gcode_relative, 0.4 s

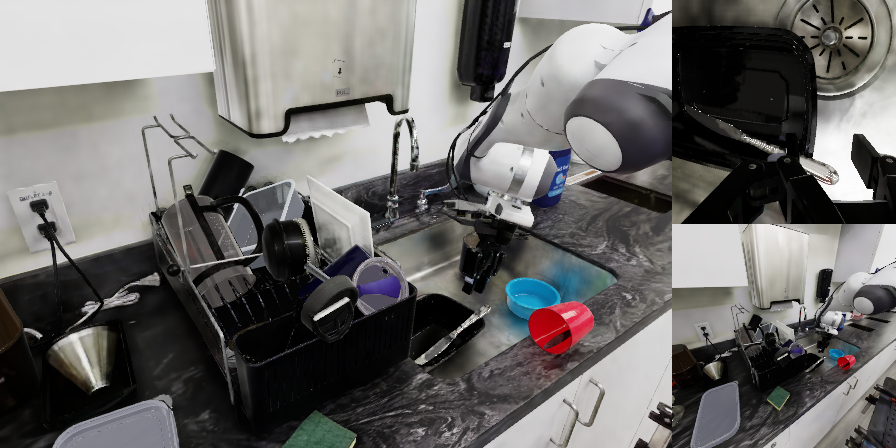R 585 -244 90, 1 40 -92, -4 -92 -40, 44. Camera 184 516 690, 66 -58 -48, -67 -75 -1

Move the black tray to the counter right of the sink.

G91 G1 X0.4 Y0.2 Z-0.7 A0.1 B0.3 C0.3 S43.9
